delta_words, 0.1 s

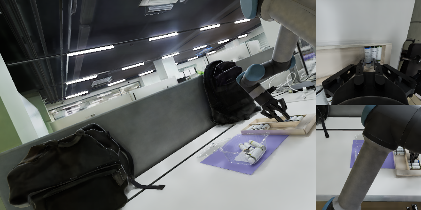R 544 342 846, 22 90 -38, 49 -44 -75, 28. Camera 381, -2 5 100, 93 37 0

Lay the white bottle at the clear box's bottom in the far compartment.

R left 6 up 29 away 7 tipaway 0
